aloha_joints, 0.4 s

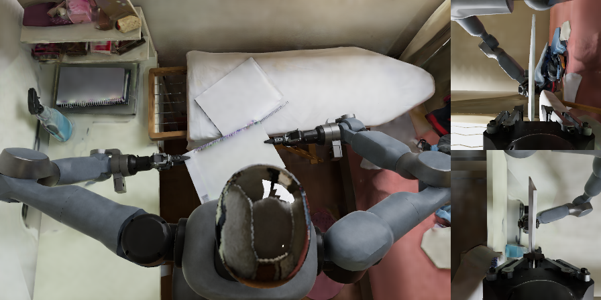R joints 4 37 -79 76 -73 43 73, 361 -76 163, -18 98 0, 0 0 100, 4. L joints 154 20 -56 -91 59 -18 -77, 285 188 161, 16 -99 1, 0 -1 -100, 30. Camera -34 53 1270, 31 1 -95, 6 -100 1
[2.682, 0.353, -0.980, -1.582, 1.023, -0.322, -1.351, 0.29, 0.067, 0.647, -1.383, 1.320, -1.278, 0.750, 1.269, 0.04]

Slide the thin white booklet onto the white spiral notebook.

[2.688, 0.358, -0.984, -1.584, 1.015, -0.317, -1.347, 0.00, 0.067, 0.648, -1.385, 1.319, -1.278, 0.750, 1.271, 0.00]
